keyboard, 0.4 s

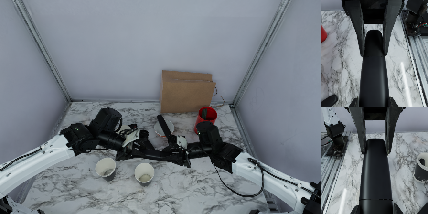R 34 602 310, -94 34 0, 0 1 100, 34. L -53 581 312, 82 57 -2, -1 -1 -100, 32. Camera 853, 2 73 68, 100 -2 0

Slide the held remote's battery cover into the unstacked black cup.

R> x34 L> a21 r6 s8 k2 e1 j1 x32
